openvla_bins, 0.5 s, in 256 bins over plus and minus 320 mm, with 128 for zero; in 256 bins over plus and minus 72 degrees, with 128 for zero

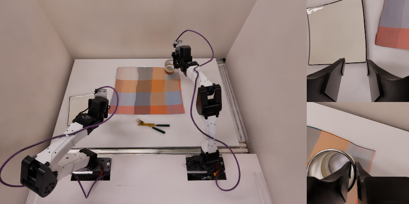R 142 -263 1110, -26 -44 86, 95 -29 13, 6. L -306 44 936, -25 -35 90, 96 5 28, 37. Camera 966, -1 -51 -86

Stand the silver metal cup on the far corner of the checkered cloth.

132 131 145 122 131 131 0 135 142 129 122 103 130 114
